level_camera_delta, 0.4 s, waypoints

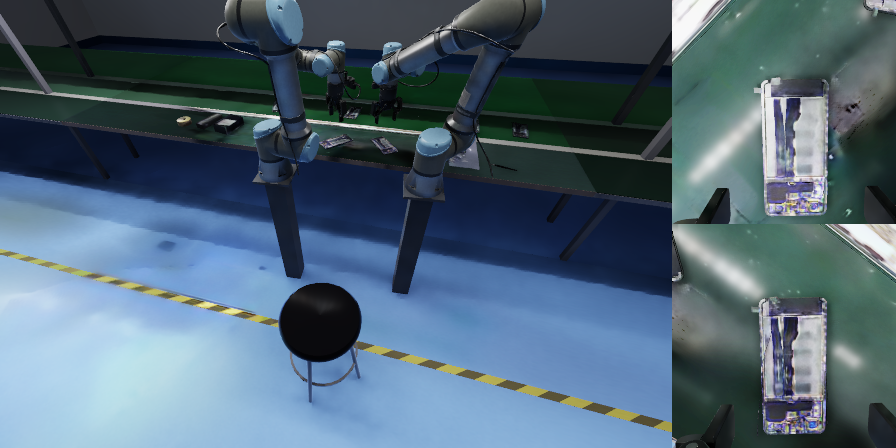R 223 628 1333, 0 100 0, 94 0 35, 88. L -10 627 1380, 0 100 0, 52 0 -85, 88. Camera 1481, -1 70 72, 100 2 0

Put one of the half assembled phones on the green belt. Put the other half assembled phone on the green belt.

R500528498 L499528498500500500500
